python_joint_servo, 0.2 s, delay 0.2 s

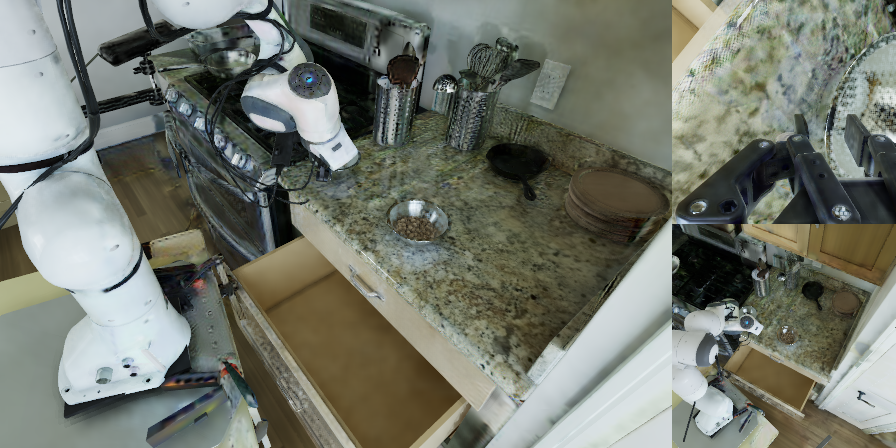R joints 13 4 14 -145 75 166 -10, 473 228 54, 28 43 -86, 48 71 51, 33. Camera 160 -483 586, 31 66 -68, 91 -42 0
arm.servo_j([0.230, 0.064, 0.252, -2.526, 1.301, 2.902, -0.167])
arm.gripper.move(0.033)

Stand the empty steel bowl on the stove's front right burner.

arm.servo_j([0.235, 0.153, 0.265, -2.464, 1.383, 2.937, -0.255])
arm.gripper.move(0.034)
